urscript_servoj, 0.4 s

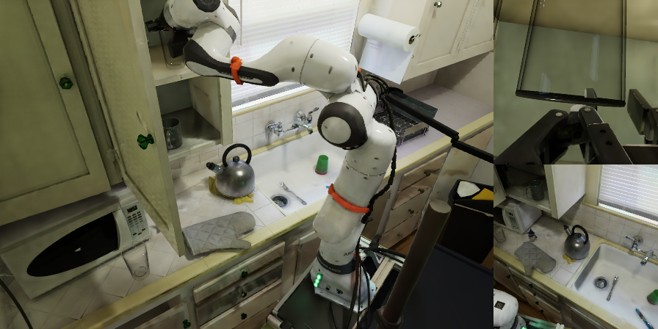R joints 0 -7 11 -88 -35 140 34, 684 82 803, 89 -21 -40, 20 98 -8, 35. Camera -250 738 1105, 52 -60 -61, -76 -66 0
servoj([-0.0072, -0.1281, 0.1986, -1.5277, -0.6053, 2.4425, 0.5921])
rq_move(155)

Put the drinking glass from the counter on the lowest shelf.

servoj([0.0039, -0.1615, 0.2092, -1.4906, -0.5765, 2.3691, 0.5589])
rq_move(158)
